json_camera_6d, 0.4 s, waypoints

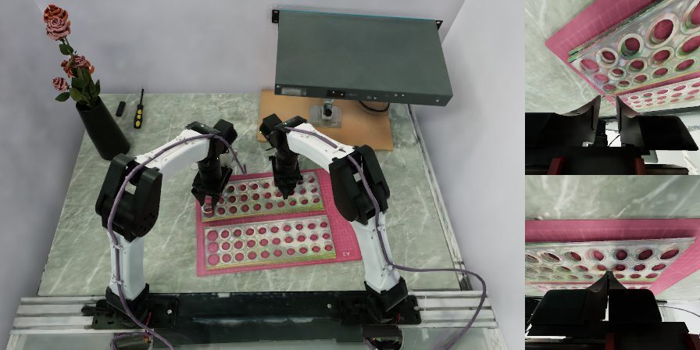R 68 54 1054, -2 54 84, 99 -8 7, 0. L -151 77 1005, -2 55 83, 95 28 -16, 30. Camera 949, 1 -52 -85
{"right": {"position": [0.068, 0.054, 1.054], "rotation": [-0.109, -0.840, 0.532, 0.994, -0.083, 0.072], "gripper": 0.000}, "left": {"position": [-0.151, 0.077, 1.005], "rotation": [0.326, -0.785, 0.527, 0.945, 0.282, -0.163], "gripper": 0.030}}

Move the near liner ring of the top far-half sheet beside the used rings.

{"right": {"position": [0.070, 0.056, 1.057], "rotation": [-0.100, -0.840, 0.533, 0.995, -0.081, 0.059], "gripper": 0.000}, "left": {"position": [-0.170, 0.007, 1.024], "rotation": [0.292, -0.872, 0.394, 0.956, 0.262, -0.130], "gripper": 0.019}}
